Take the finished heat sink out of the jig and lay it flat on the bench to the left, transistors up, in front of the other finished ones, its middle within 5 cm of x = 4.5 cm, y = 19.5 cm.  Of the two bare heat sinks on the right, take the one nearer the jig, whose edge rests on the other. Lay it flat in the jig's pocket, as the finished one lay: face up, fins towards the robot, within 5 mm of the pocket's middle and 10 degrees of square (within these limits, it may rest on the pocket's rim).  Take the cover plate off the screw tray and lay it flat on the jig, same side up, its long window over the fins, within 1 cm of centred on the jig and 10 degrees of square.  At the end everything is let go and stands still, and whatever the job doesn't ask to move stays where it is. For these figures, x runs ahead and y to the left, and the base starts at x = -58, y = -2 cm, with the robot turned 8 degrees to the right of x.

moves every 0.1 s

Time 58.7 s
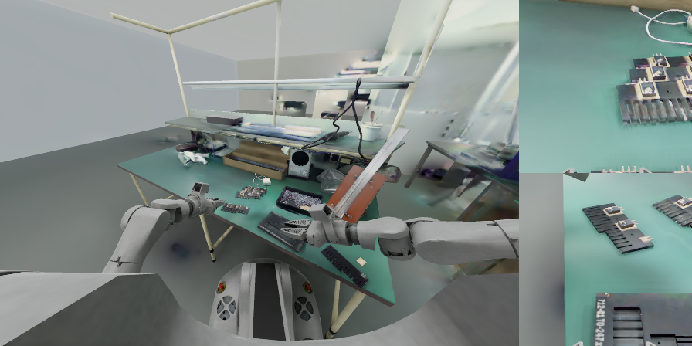C530 R526626356433553552561500579031e633533261 L450627400524554581596500472033e414593253 E500530

hold
hold
hold
hold
hold
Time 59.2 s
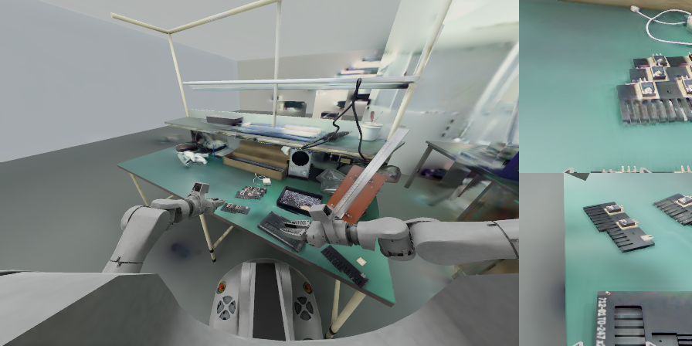C530 R526626356433553552561500579031e633533261 L450627400524554581596500472033e414593253 E500530

hold
hold
hold
hold
hold
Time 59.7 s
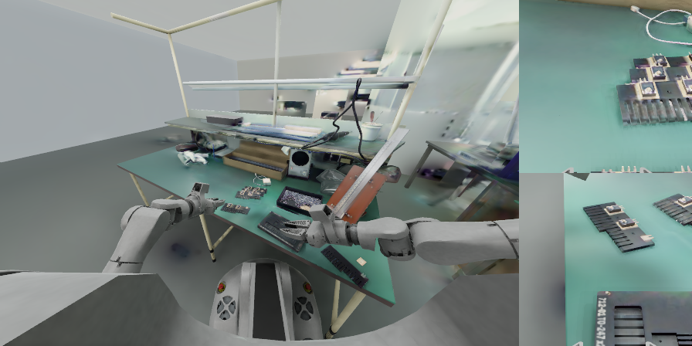C530 R526626356433553552561500579031e633533261 L450627400524554581596500472033e414593253 E500530

done
